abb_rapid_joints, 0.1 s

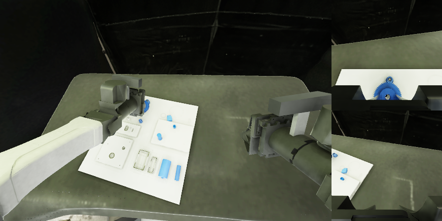R joints -3 67 53 -24 -9 -7, 332 -248 161, 78 11 -62, 15 -99 0, 48. L joints -16 114 73 6 0 0, 507 110 57, 79 -22 -58, -27 -96 0, 29. Camera 189 -28 543, 51 5 -86, 1 -100 -5
T_ROB_R: MoveAbsJ [-3.2,67.4,52.7,-24.2,-9.1,-7.4], vmax, fine, tool0;
T_ROB_R: g_MoveTo 48.2;
T_ROB_L: MoveAbsJ [-15.6,114.1,73.3,5.6,0.1,-0.2], vmax, fine, tool0;
T_ROB_L: g_MoveTo 29.2;

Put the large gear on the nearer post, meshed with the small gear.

T_ROB_R: g_MoveTo 49.9;
T_ROB_L: MoveAbsJ [-15.2,114.3,73.4,5.8,0.2,0.1], vmax, fine, tool0;
T_ROB_L: g_MoveTo 0.0;
